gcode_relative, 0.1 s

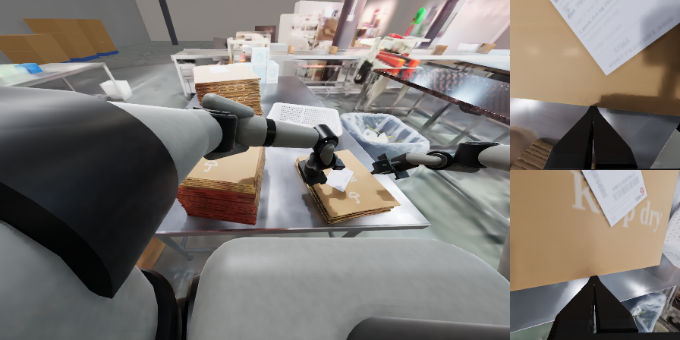R 468 -431 58, 34 29 -90, 89 21 40, 0. L 429 -157 47, 18 -17 -97, -97 -19 -14, 0. Base. Camera 63 61 499, 69 0 -72, 0 -100 0

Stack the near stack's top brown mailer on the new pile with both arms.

T1 G91 G1 X3.4 Y0.3 Z1.0 A0.8 B-0.6 C0.2 S0.0
T2 G91 G1 X-3.2 Y0.3 Z2.4 A-0.6 B0.0 C-0.5 S0.0
